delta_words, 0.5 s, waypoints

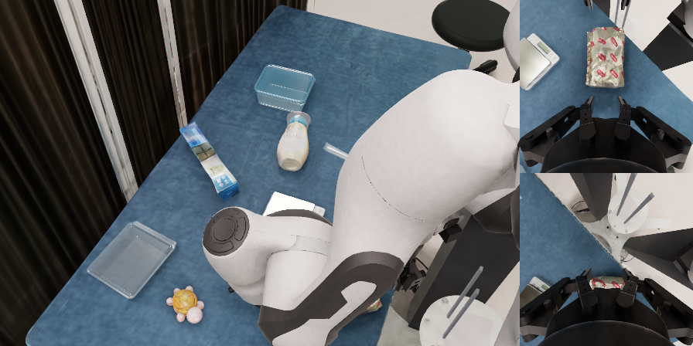R 244 881 468, 0 100 0, 37 -1 -93, 62. L 45 883 390, 28 96 10, 36 -1 -93, 45. Camera 942, 0 78 62, 100 0 0

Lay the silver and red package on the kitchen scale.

R left 17 down 31 near 6 tipaway 0 close 17 L right 19 down 33 away 10 tipaway 0 close 1
